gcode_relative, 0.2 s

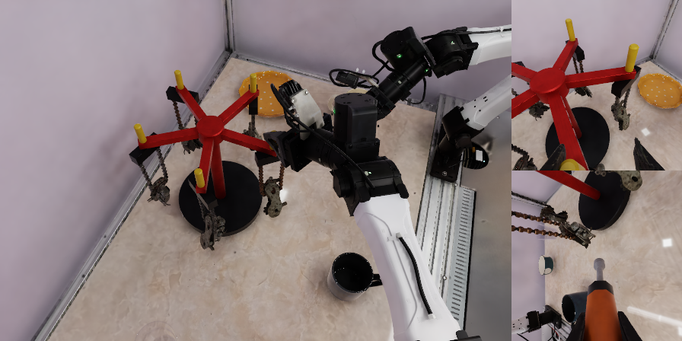R 266 -200 217, 45 65 -61, 1 -69 -72, 24. L 387 -25 331, 84 -36 -40, -40 -91 -2, 55. Camera 242 413 885, 23 -50 -83, -91 -41 0

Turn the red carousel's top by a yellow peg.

T1 G91 G1 X0.0 Y0.0 Z0.0 A0.0 B0.0 C0.0 S0.0
T2 G91 G1 X-11.3 Y4.5 Z5.6 A-0.2 B-0.1 C0.0 S54.4
